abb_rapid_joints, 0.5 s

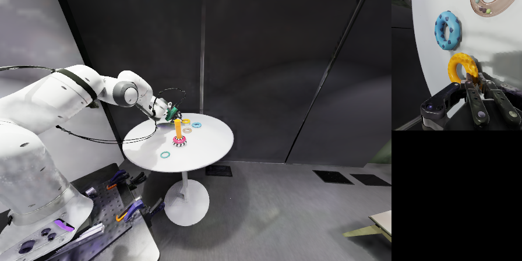R joints 23 64 10 -64 -75 140 13, 796 334 41, 68 -26 -69, -64 26 -72, 14. Camera 192 -485 498, 61 63 -49, 72 -70 -1
MoveAbsJ [22.6,64.2,9.8,-63.9,-74.9,139.6,12.7], vmax, fine, tool0;
g_MoveTo 13.6;

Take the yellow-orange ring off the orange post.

MoveAbsJ [24.1,68.8,9.2,-57.9,-75.4,139.2,11.7], vmax, fine, tool0;
g_MoveTo 0.3;
